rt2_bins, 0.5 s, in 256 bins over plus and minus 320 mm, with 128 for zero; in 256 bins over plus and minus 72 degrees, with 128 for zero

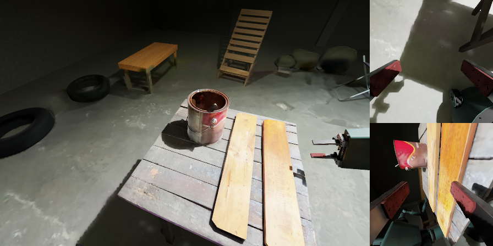R 691 -463 114, 31 88 -37, -12 -35 -93, 58. L 466 410 -308, 44 1 -90, -2 -100 -2, 86. Base. Camera 347 -2 553, 74 -1 -67, 0 -100 0

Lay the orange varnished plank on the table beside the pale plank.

0 128 126 132 128 128 128 84 128 128 128 128 128 128 0 128 128 128
